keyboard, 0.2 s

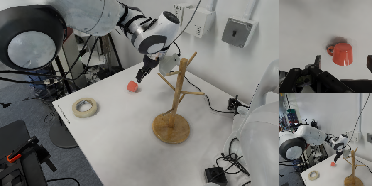R 19 523 698, -27 93 24, -55 6 -83, 81. Camera 631, 0 67 74, 100 0 0

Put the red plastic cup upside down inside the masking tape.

> a11 f19 s4 i1 j1 x1
